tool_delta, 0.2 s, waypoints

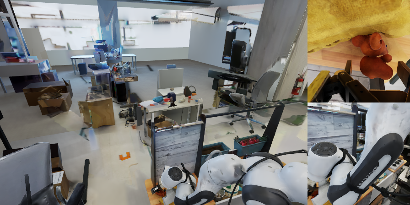R 36 936 666, -22 89 40, -87 1 -50, 74. Camera 972, 0 41 91, 100 0 0

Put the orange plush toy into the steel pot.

R500501502499500500499
